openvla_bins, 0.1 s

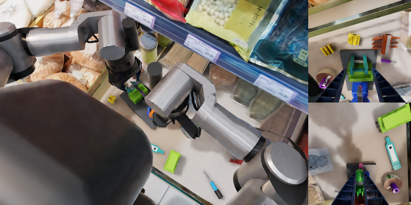R 45 49 809, 3 30 95, -72 67 -19, 14. L -86 -68 883, 7 40 92, 72 -66 23, 54. Camera 886, 0 -33 -94

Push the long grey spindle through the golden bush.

128 128 128 128 128 128 0 129 130 131 128 128 128 137
